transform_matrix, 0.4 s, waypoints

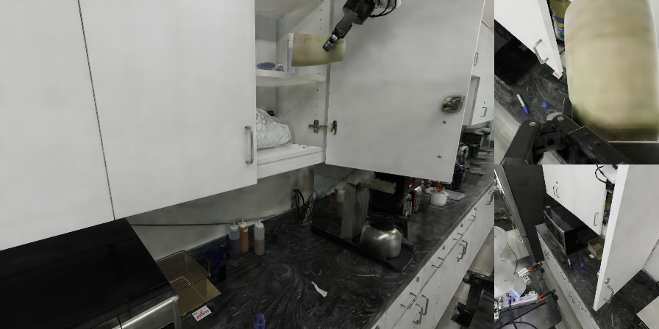R 613 -144 843, 47 42 -78, 65 -76 -1, 78. Camera 147 513 685, 77 -59 -23, -61 -79 -2
matrix: 0.598 0.649 0.471 0.613 0.497 -0.761 0.416 -0.144 0.629 -0.015 -0.778 0.843; gripper: 0.078

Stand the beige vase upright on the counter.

matrix: 0.563 0.675 0.476 0.565 0.518 -0.737 0.434 -0.109 0.644 0.002 -0.765 0.672; gripper: 0.038
